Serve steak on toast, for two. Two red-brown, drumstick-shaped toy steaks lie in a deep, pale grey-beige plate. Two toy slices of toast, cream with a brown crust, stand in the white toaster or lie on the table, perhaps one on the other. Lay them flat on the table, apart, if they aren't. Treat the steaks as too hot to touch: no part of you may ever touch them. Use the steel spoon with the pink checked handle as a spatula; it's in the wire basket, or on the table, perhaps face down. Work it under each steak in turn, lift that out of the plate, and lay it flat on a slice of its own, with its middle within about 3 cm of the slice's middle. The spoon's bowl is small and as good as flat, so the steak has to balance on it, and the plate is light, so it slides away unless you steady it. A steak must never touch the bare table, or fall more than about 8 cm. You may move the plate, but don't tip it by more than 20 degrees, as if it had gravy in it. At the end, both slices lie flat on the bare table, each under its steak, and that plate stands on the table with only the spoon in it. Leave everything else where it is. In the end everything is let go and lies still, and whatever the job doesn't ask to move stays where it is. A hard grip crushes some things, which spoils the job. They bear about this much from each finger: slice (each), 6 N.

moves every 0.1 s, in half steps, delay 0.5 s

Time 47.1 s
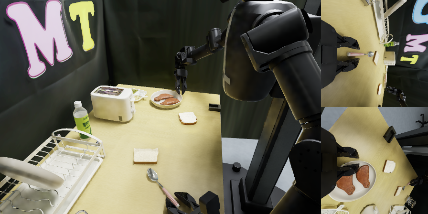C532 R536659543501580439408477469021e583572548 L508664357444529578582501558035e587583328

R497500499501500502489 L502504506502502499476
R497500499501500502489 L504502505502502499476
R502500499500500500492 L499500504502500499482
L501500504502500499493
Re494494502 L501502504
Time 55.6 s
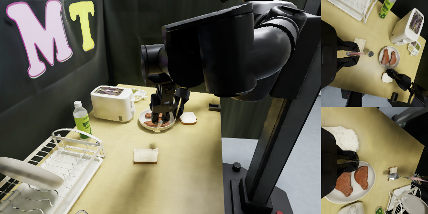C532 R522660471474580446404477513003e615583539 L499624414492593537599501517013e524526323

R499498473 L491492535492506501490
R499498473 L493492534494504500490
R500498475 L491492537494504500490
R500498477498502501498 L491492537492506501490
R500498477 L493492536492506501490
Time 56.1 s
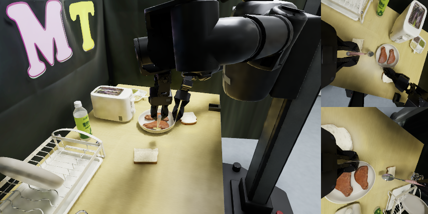C532 R521660464472580447404476516003e615587535 L498623422495596529599502512013e513522337

R500498477 L493492536492506501490
R500500477 L493494534492504501490
R500500481 L493494534494504502490
R499500484 L495494534494504502490
R500500487 L496494531494504500490
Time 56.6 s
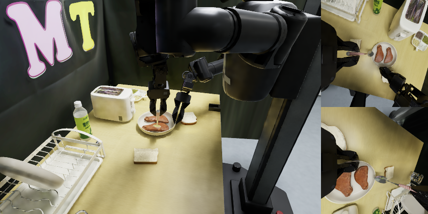C532 R521660459471580447404476517003e614589532 L497622429497598521600501508013e507519350

R500500487 L495494529494504500490
R501500489 L496494527496504499490
R501500489 L498494526496504499490
R501500491 L497494522
R500500494 L497494522498502501490
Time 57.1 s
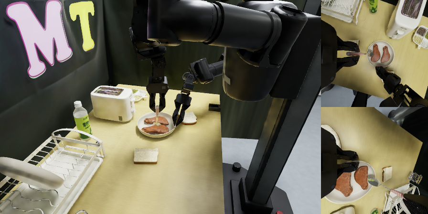C532 R520660456471579447404476517003e613591530 L496622435498599515600501505013e503516361

R500500494 L498496520496502501490
R501500496 L500496519
R501500496 L499496517498502501490
R501500496 L496496514497502499490
R501500496 L499496515
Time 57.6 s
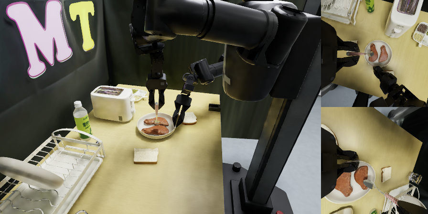C532 R520660454471579447404476517003e613591528 L496621440499600510600501502013e502515371

R501502496 L497496516498502501490
R501502496 L499498515
L499498515498502501490
L499498511
L500498513498502501490
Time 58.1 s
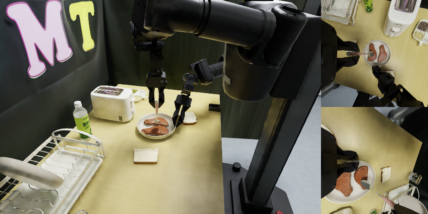C532 R520660453471579447404476517003e613592528 L495621442500600507600500501013e501514376

L500498513
L501496515498502501490
L500496513
L500498513498502501490
L501498508
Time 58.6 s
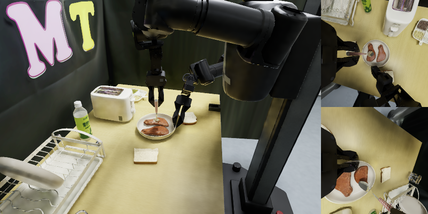C532 R520660452471579447404476517003e613592528 L495621444500600505600500500013e501514380

L500498506
L499498504
L499498504
L499498504
L499498503
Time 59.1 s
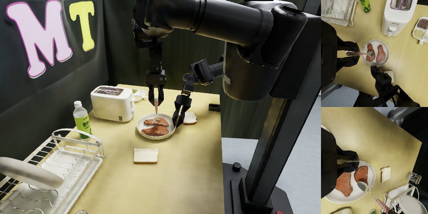C532 R520660452471579447404476517003e613592528 L495621446500600503600500498013e502514384

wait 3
L499506511
L499512522497502499490
L500514519
L500514519496502499490
L498516520
L500516519496502499490
L498522507
L500528500
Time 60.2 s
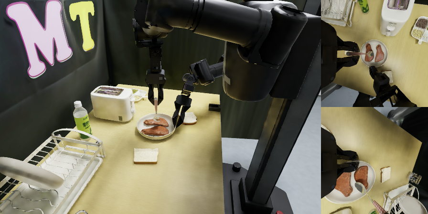C532 R520660452471579447404476517003e613592528 L495622450500600503600500497013e502514388

L501530497e494532496
L503528501e495534498
L506528504
L501524502
L501520502
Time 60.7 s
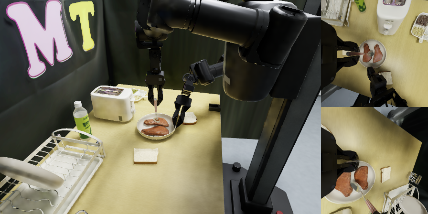C532 R520660452471579447404476517003e613592528 L494627453500600500600500497013e502517394

L501512502
L504510505
L505514496508500499490
L504518488518500498490e486528429
L502518476520500497490e488530409
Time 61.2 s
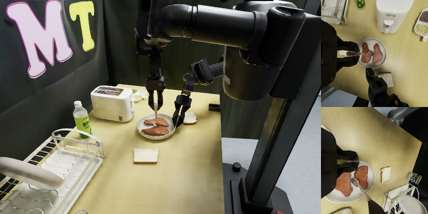C532 R520660452471579447404476517003e613592528 L494632453500600500600500497013e502523393

L506516479520500497490
L507516483520500497490
L504516482520498497490
L506510485512498498490
L506510485510500499490
